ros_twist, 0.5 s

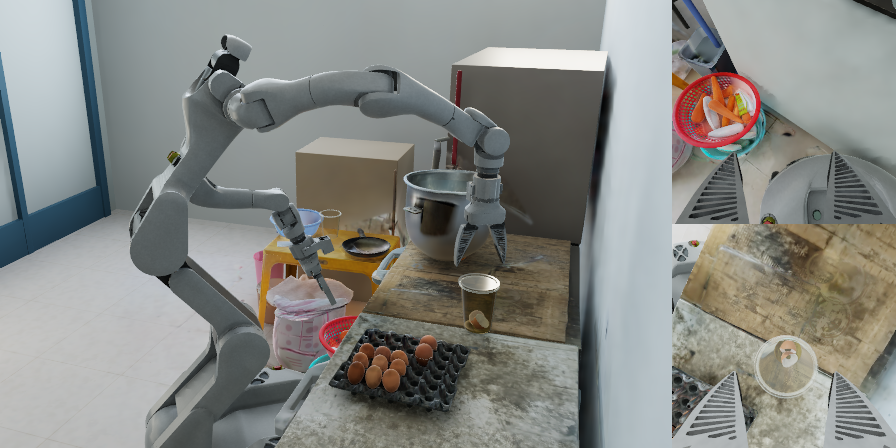R 592 -365 203, -1 0 -100, 99 -14 -1, 118. L 331 204 -129, 41 -4 -91, -1 -100 4, 119. Base. Camera -257 -1813 904, 28 90 -34, 96 -29 0

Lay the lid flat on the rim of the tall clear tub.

right_twist: {linear: {x: 0.002, y: -0.007, z: 0.062}, angular: {x: -0.01, y: -0.01, z: -0.01}}
right_gripper: {position: 0.120}
left_twist: {linear: {x: 0.000, y: 0.000, z: 0.000}, angular: {x: 0.00, y: 0.00, z: 0.00}}
left_gripper: {position: 0.119}
cmd_vel: {linear: {x: 0.000, y: 0.000}, angular: {z: 0.002}}
